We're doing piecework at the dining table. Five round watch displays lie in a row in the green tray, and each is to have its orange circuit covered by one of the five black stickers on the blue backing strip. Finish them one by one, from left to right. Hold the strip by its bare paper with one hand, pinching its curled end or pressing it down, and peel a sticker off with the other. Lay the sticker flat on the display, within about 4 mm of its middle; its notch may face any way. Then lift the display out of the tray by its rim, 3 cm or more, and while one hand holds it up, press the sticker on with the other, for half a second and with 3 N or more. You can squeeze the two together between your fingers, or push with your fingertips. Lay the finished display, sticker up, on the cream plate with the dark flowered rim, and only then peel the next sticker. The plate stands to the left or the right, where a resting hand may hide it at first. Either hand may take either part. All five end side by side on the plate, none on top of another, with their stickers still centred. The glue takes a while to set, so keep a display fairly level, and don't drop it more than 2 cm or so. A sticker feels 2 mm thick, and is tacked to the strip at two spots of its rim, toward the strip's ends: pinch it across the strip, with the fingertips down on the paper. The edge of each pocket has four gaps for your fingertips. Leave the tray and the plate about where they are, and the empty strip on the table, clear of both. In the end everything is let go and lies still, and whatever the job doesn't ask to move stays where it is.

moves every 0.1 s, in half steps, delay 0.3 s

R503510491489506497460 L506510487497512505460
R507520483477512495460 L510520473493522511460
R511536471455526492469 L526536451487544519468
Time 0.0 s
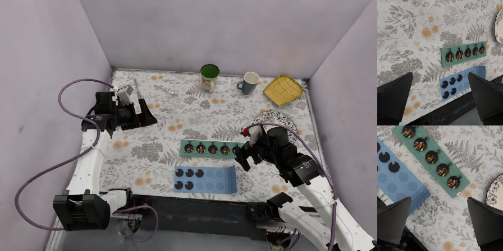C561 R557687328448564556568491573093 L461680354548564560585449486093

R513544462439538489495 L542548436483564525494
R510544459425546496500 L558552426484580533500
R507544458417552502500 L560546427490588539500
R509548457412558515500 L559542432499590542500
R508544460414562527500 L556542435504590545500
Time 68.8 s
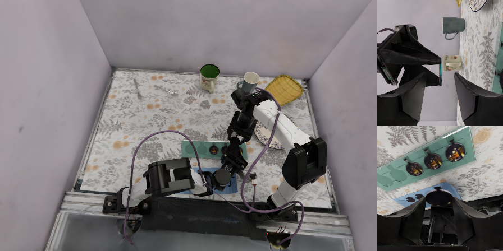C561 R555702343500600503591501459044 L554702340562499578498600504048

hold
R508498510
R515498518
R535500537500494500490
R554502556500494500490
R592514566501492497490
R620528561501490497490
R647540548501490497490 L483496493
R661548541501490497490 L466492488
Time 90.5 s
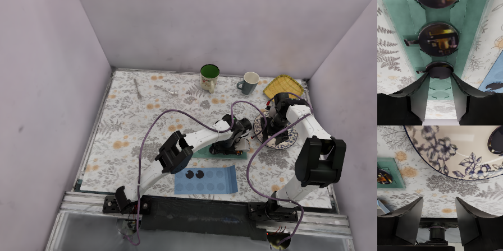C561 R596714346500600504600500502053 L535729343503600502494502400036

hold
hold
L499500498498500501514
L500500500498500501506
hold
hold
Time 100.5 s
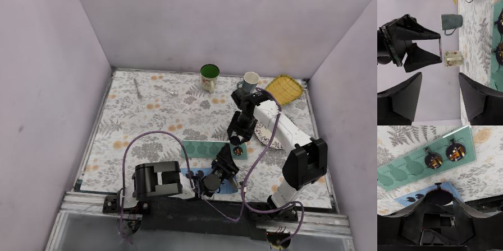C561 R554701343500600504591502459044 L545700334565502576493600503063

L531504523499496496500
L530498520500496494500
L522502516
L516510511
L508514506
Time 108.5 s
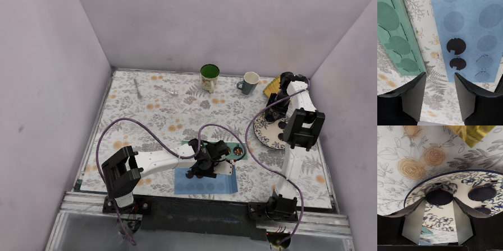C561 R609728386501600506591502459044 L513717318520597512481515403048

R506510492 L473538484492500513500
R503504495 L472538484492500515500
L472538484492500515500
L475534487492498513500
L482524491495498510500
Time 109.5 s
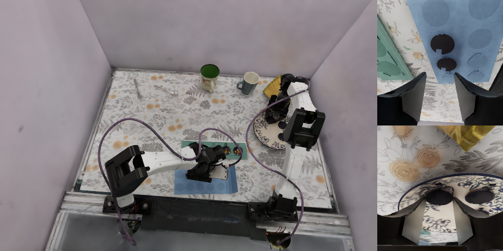C561 R610730385500600504592501460044 L509723315514599506481509402048

hold
hold
R499498498500502500514
R499498498500502500508 L499498498
R499498498500502500506
R492498503
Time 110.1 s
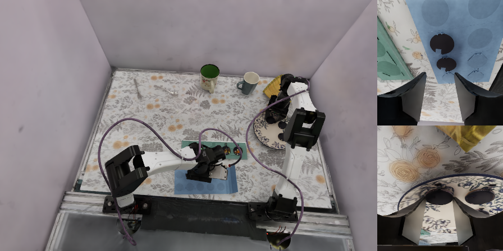C561 R610730385501600504592501460045 L509723315513599506481509402048

R493498504
R493498504
R493498504
R495498504
R495498504
R496488501499500503500
R496478499
R492454496
R488432496503498503500
R465428476514490510500 L501498502499500496500
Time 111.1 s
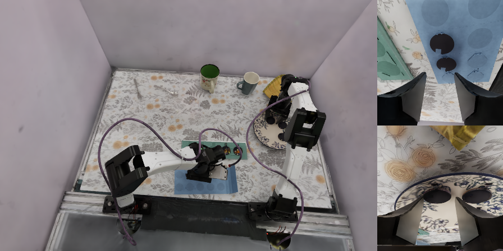C561 R611730384501600502591500459052 L509723315513599506481509402048

R441428456522482516500 L503498501500500494500
R415426416525474523500 L506496500499500484500
R401422411532468527500 L515492499497500473500
R394434404534466531500 L515496499496500470500
R391450395528466533500 L515502499494500470500
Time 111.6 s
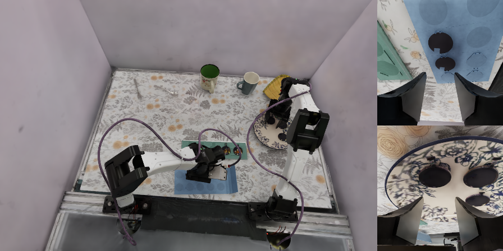C561 R605725371495600497593503462052 L507724314513599506481508402048

R393460392524466534500 L512514498496502480500
R393462392522466535500 L512520498494502489500
R393462392520466535500 L517520501496504495500
R393462392520466535500 L518518503
R391464395518468536500 L515520501497504499500
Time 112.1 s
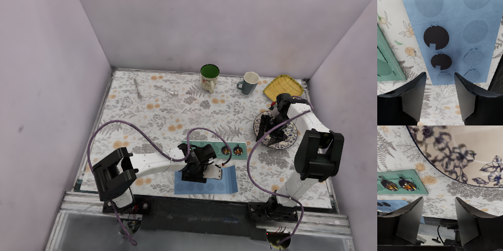C561 R588718346480598503595520478052 L505725313523597503484506401048

R391468395516470537500 L511520501
R393492424517476532500 L511518501
R394516449516484530500 L511514501
R410538482512492523500 L511514501
R425550504510496518500 L511514501
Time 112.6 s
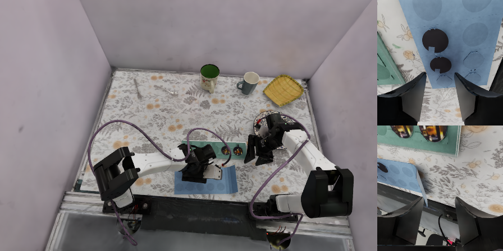C561 R568714318462592503592538502052 L506726313523597502484506401048

R444538516506500513500 L511514501
R459528516503500509500 L509512501
R470512516503502509500 L507506502
R478500516505500509500 L504500501
R482492516505500509500
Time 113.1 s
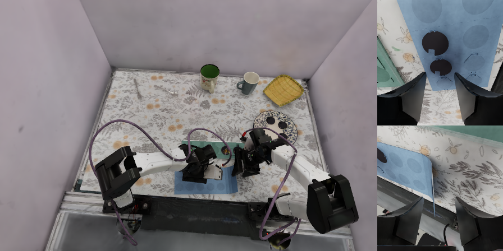C561 R557724312457590500590543507052 L506727313523597501483505402048

R484490514504500507500
R485490511504498507500
R485490511504498507500
R487492511503498508500
R489492510502498506500
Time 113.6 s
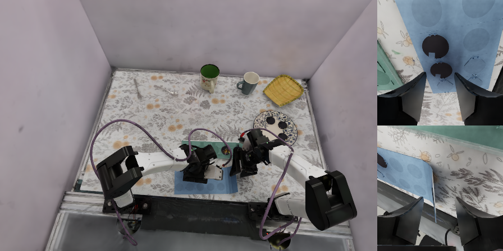C561 R556726312456590501590544506052 L507728313524597501483505402048

R492494509
R494494508
R496492508
R497494505
hold
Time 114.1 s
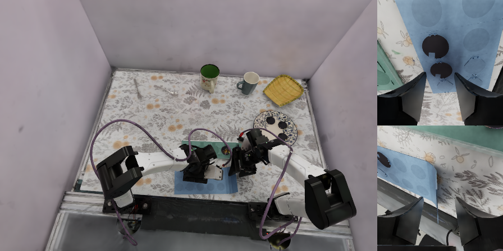C561 R554725313454589501589546507052 L507728313524597501483505402048

hold
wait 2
R502500499500500500494 L498502501498498501500
R502500499500500500494 L498504501
R502500499500502500489 L497508499497498503500
R502500499500502500489 L497514497497500505500
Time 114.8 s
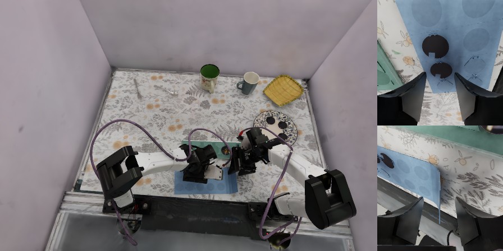C561 R554725314453588502588546507050 L507728313524597501483505402048

R502500499500500500489 L497516497496500506500
R502500499500500500489 L495518497496500508500
R502500499500500500489 L497514497496500506500
R502500499500500500489 L497510499
R501500497500500500489 L499506498
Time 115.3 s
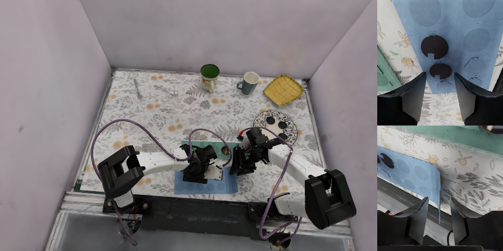C561 R554725314453588502588546507034 L506729313523597500483504402048

R501500497500500500489 L499504498
R501500497500500500490 L499504498
R501500497500500500492 L500504500
R501500497500500500493
R501502497500500500495
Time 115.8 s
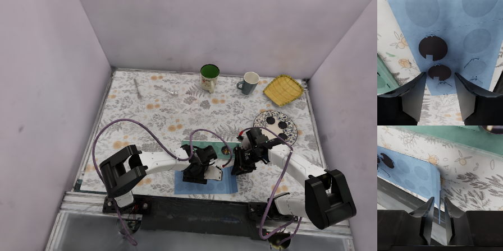C561 R554725314453588502588546507014 L506730313521598499483503402048

hold
hold
hold
R501502497
hold
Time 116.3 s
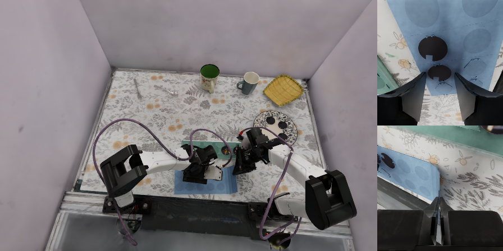C561 R554724314453588502588547508001 L506730313521598498483502402048

R501502497
hold
L500500500500500500478
L500500500502500499478
L501500502502500499484
L501500502502498499492
L499500504502498499492
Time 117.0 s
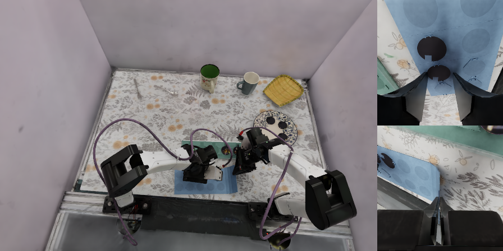C561 R554724314453588502588547508001 L506730312521598497482501402039

L501500502502498499492
L501496502
L501492502
L498480501500498494490
L498468501498500488490
L499454498496500476490
L499442496494500464490
L492438496496500457490
L489442497496502457490
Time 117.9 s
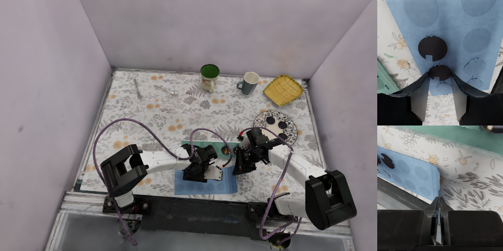C561 R554725314453588502588547508001 L506729312523597496483500402036

L489456497497502465490
L497466497499504471490
L506476494499506479490
L508482493499506485490
L510486492500506487490
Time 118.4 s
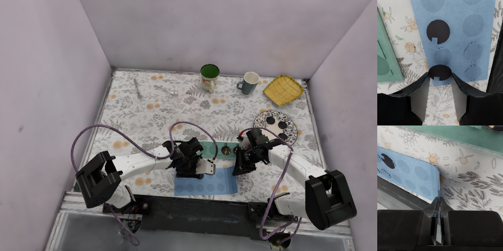C561 R554725313453588501588547508001 L502722314541591496486502401036

L508486493501504489490
L508486493501504489490
L506486494501504491490
L507486496499502492490
L506490498
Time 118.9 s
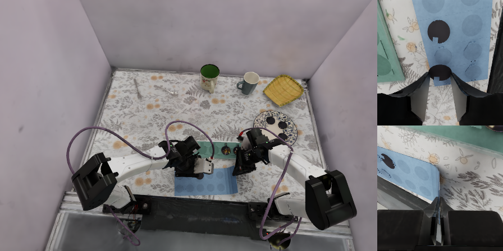C561 R554725313453588501588547508001 L502721314545589495485502401036

L501498497
hold
hold
hold
hold
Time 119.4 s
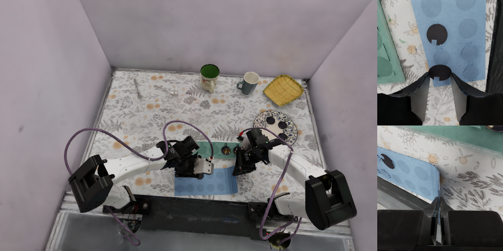C561 R554725313453588501588547508001 L503719313548588494484502401036

R499500503500500500540 L500500500
R499500503500500500540
R498498501500500500540
R496498501500500500514
R504490494497498499509
R513480487495498497500
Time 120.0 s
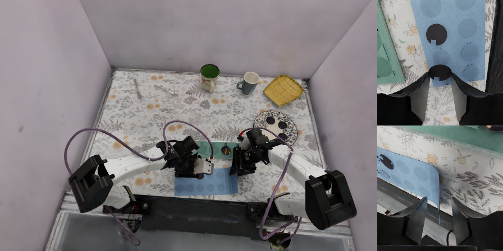C561 R554725313454589502588546508043 L503719313548588494484502401036

R533464491496494495500 L513500513501498504490
R551448502497494492500 L527500523503496508490
R586454530502494480500 L562502547504494518490
R611466549504494469500 L593500570504490526490
R635484565501496460500 L616498582504488532490
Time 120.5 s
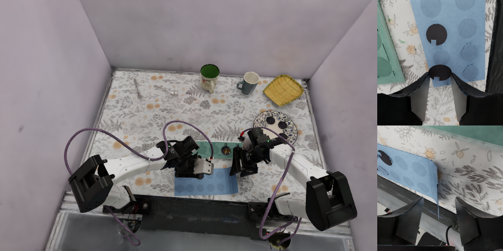C561 R558721313455589500589545507052 L504720313547588494484502401036

R648496571497498454500 L614498582504486537490
R649500575495500453500 L600500572502486537490
R647498575496500455500 L587500564500486538490
R635496569495500460500 L572504552499488536490
R623496560492502463500 L564506546501488534490
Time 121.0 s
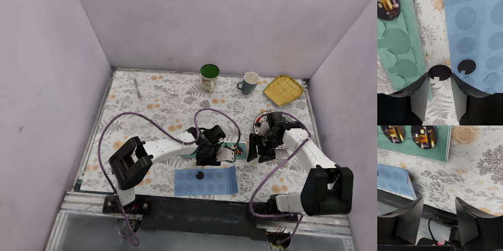C561 R578716328472596506596528506052 L525720327537593497487502401036

R599498545492502471500 L555516539502490525490
R582500536492500475500 L549524534503492520490
R559500520492500484500 L523536520501494516490
R544500513494500487500 L509542509499496517490
R528502503495500491500 L487540494497496518490
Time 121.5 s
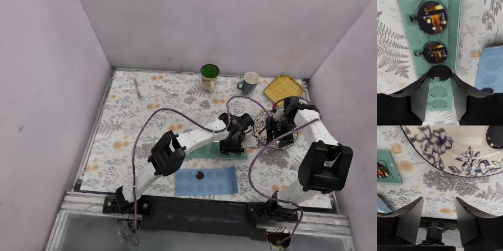C561 R602714344494600507600506502052 L548721342528596501493503400036

R516502497494500494500 L490528495498496513490
R509504497494500496500 L492516494501498510490
R507504496495500497500 L494510494503498508490
R505504496 L494510496503498508490
R505504496 L494510496503498508490
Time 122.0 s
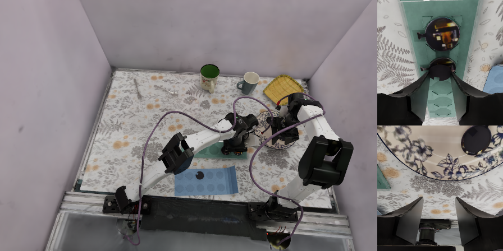C561 R607714346499600506600501502052 L550726344524597500494501400036

R505504496 L494510494501498508490
R504502499 L494510494501498508490
L494510494501498508490
L497508497
hold
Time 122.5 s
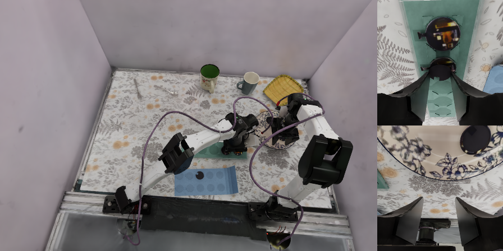C561 R607715346500600504600500502052 L549727344522597500494502400036

L501496502
L501494502
L501496502
L501496502
hold
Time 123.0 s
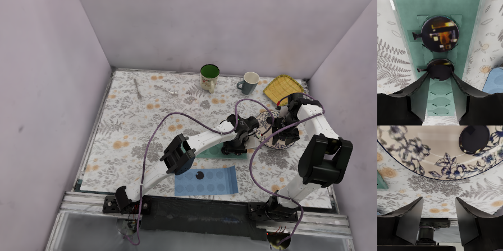C561 R607714346500600504600500502052 L549728343519598501495502400036

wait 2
L504498499
L505498496
L507498496
L506502494
L506506492
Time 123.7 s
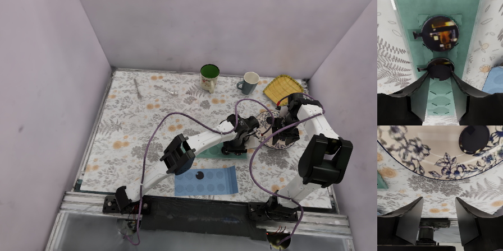C561 R607714346500600504600500502052 L549728343520598501495502400036

L503508491
L501510491
L502508493
L500508494
L501508496
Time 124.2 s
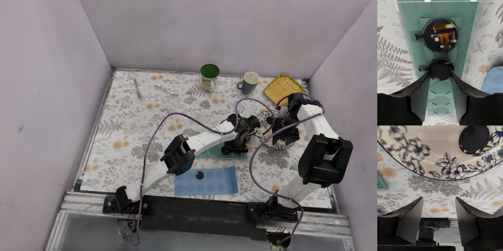C561 R607714346500600504600500502052 L550727343521598502495503400036

L501508496
L501506496
L499504498
hold
hold
